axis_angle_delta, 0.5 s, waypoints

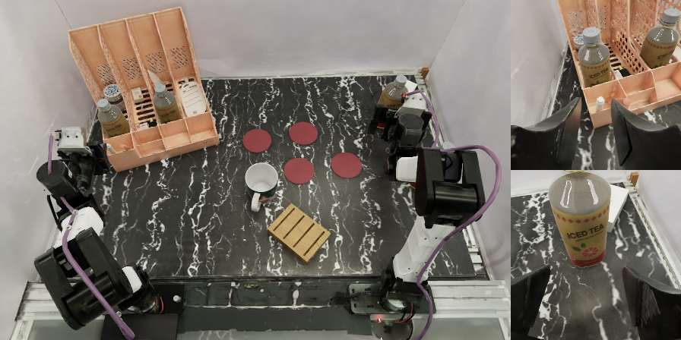R 485 -380 96, 95 -22 -23, -22 -97 -1, 91. L 348 435 190, 100 3 -7, 3 -100 -6, 34. Camera -178 -3 938, 51 3 -86, 0 -100 -3

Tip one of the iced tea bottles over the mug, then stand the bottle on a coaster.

right position: 1.1 0.1 1.9; rotation: -0.35 -0.79 0.50 3.7; gripper: 9.1
left gripper: 3.4
